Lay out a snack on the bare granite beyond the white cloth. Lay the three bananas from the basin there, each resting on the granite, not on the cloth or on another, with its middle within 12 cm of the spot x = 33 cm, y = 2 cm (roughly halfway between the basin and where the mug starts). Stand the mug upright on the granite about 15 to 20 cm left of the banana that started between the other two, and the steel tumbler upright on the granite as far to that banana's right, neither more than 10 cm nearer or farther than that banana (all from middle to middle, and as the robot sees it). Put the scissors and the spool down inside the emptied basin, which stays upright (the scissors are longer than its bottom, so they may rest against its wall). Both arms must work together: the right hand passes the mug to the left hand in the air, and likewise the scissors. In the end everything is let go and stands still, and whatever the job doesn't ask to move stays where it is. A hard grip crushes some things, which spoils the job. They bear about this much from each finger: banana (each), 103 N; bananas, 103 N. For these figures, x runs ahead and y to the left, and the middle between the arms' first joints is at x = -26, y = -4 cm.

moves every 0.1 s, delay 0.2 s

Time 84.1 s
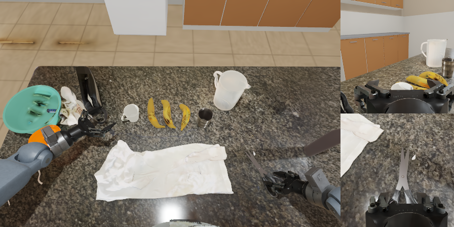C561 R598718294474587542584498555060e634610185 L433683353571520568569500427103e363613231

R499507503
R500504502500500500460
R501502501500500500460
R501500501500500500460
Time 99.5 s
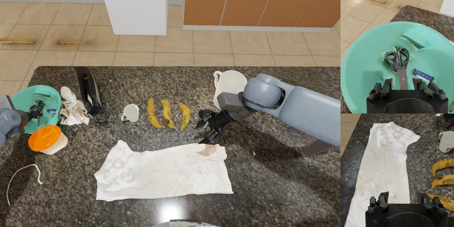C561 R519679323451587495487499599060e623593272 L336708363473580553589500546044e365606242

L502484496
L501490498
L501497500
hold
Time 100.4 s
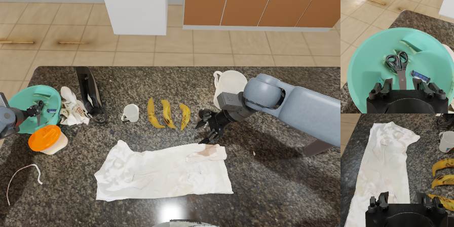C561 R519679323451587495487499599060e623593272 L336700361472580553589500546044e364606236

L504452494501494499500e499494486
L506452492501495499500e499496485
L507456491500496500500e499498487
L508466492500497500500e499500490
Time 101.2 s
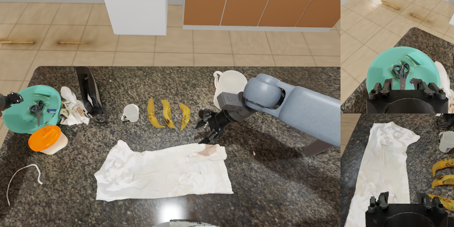C561 R519679323451587495487499599060e623593272 L339671357466580549582499558044e363603228

hold
hold
hold
hold
hold
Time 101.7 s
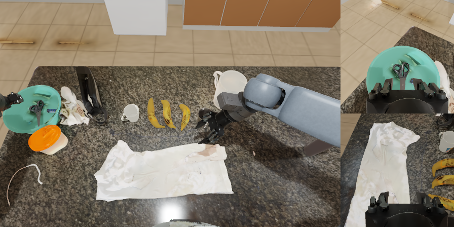C561 R519679323451587494487499599060e623593272 L339671356466580549582499558044e363603228

hold
hold
hold
hold
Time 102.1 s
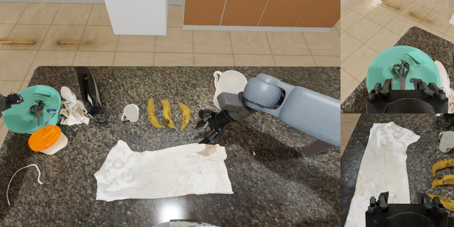C561 R519679323451587494487499599060e623593272 L339671356466580549582499558044e363603228

hold
hold
hold
hold
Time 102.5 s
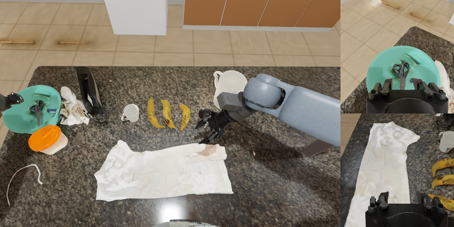C561 R519679323451587494487499599060e623593272 L339671356466580549582499558044e363603228

hold
hold
hold
hold
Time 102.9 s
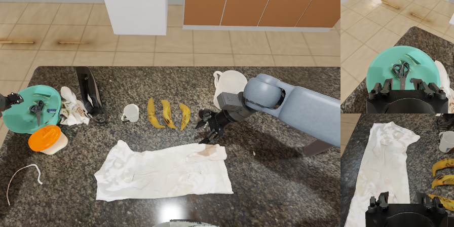C561 R519679323451587494487499599060e623593272 L339671356466580549582499558044e363603228

done
